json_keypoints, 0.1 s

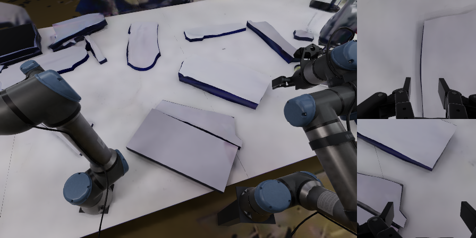R 378 -437 414, 47 2 -88, 2 -100 -2, 88. L 460 629 103, -7 -19 -98, -94 34 0, 39. Camera -164 -29 985, 55 3 -84, 4 -100 -1
{"right": {"points": [321.6, -439.5, 519.7, 377.2, -383.0, 414.8, 379.3, -490.5, 413.2]}, "left": {"points": [468.3, 651.3, 220.2, 432.0, 638.6, 102.7, 487.8, 618.7, 102.6]}}

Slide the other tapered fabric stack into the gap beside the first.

{"left": {"points": [461.3, 635.2, 182.7, 429.4, 635.4, 63.2, 485.3, 615.6, 63.0]}}
